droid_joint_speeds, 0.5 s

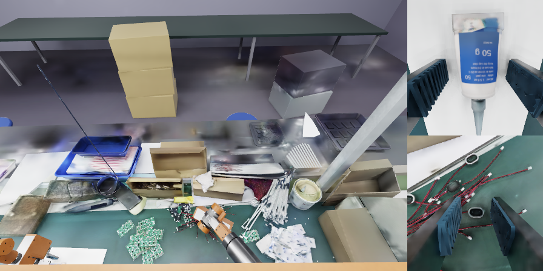R joints 113 -110 -117 -44 -37 62 74, 412 -69 23, 44 -24 -87, -48 -88 0, 30. L joints -65 -53 92 -90 -45 64 95, 214 625 22, 0 -12 -99, -100 4 0, 61. Torso joints 359. Base. Camera 60 -1 954, 69 0 -73, -1 -100 0

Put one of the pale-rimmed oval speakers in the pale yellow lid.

[0.03, 0.00, 0.00, 0.07, 0.00, -0.04, 0.03, 0.65, 0.13, 0.11, -0.13, -0.32, -0.05, 0.19, -0.13, 0.30, 0.000, 0.000, 0.000, 0.000]
